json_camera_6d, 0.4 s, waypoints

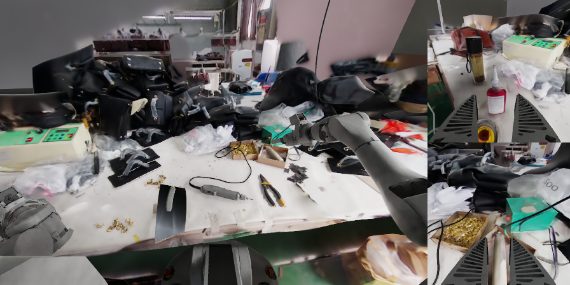R 332 -6 898, -22 13 97, 96 -16 24, 45. L -600 219 536, -79 15 60, 49 -45 75, 81. Base. Camera 581, -1 -86 -51
{"right": {"position": [0.332, -0.006, 0.898], "rotation": [-0.181, -0.979, 0.089, 0.959, -0.156, 0.239], "gripper": 0.045}, "left": {"position": [-0.600, 0.219, 0.536], "rotation": [-0.380, -0.881, -0.283, 0.486, -0.450, 0.749], "gripper": 0.081}, "base": [0.000, 0.000, 0.000]}

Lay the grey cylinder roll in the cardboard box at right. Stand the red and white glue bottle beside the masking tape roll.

{"done": true}
